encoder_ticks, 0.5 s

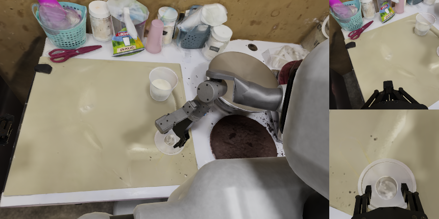R joints 66 25 -95 -92 11 32 58, 312 25 25, -17 30 -94, 88 48 0, 57. L joints 66 33 -82 -126 -46 40 -59, 260 435 277, 75 -32 -58, -39 -92 1, 0. Camera 19 206 725, 50 -20 -84, -10 -98 18
2800,2330,966,1006,2177,2410,2707,57,2798,2427,1120,611,1524,2499,1379,0

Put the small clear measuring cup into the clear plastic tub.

2800,2330,966,1004,2175,2412,2705,47,2801,2428,1119,611,1519,2496,1383,0
